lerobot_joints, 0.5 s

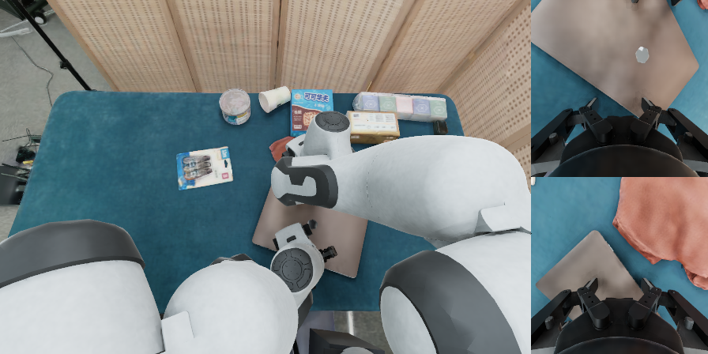R joints 14 22 4 -133 5 148 -73, 458 -88 25, -14 3 -99, 66 -74 -11, 85. L joints -47 18 -14 -155 -32 190 -100, 265 -117 28, 16 -23 -96, 46 -84 28, 85. Camera 173 3 832, 37 3 -93, 11 -99 1
{"right_j1.pos": 14.4, "right_j2.pos": 22.2, "right_j3.pos": 4.0, "right_j4.pos": -133.4, "right_j5.pos": 4.7, "right_j6.pos": 148.3, "right_j7.pos": -73.1, "right_grip.pos": 99, "left_j1.pos": -46.9, "left_j2.pos": 17.8, "left_j3.pos": -13.8, "left_j4.pos": -154.7, "left_j5.pos": -32.4, "left_j6.pos": 190.1, "left_j7.pos": -100.5, "left_grip.pos": 100}

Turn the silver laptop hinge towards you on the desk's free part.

{"right_j1.pos": 15.5, "right_j2.pos": 23.4, "right_j3.pos": 3.7, "right_j4.pos": -131.9, "right_j5.pos": 3.3, "right_j6.pos": 144.6, "right_j7.pos": -70.9, "right_grip.pos": 100, "left_j1.pos": -44.9, "left_j2.pos": 20.5, "left_j3.pos": -14.1, "left_j4.pos": -152.3, "left_j5.pos": -31.4, "left_j6.pos": 190.9, "left_j7.pos": -99.5, "left_grip.pos": 100}
